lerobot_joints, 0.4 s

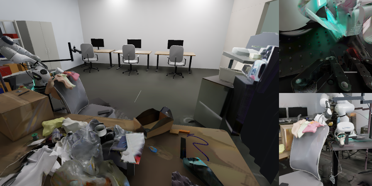R joints 106 -44 -116 -162 -45 128 53, 142 102 172, -64 13 -76, 18 98 2, 22. Camera 2252 -27 867, -73 55 -41, 60 80 0
{"j1.pos": 106.1, "j2.pos": -44.3, "j3.pos": -116.2, "j4.pos": -162.3, "j5.pos": -44.8, "j6.pos": 128.1, "j7.pos": 52.6, "grip.pos": 26}

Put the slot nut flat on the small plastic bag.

{"j1.pos": 107.1, "j2.pos": -44.5, "j3.pos": -117.3, "j4.pos": -162.1, "j5.pos": -45.2, "j6.pos": 128.9, "j7.pos": 52.6, "grip.pos": 26}
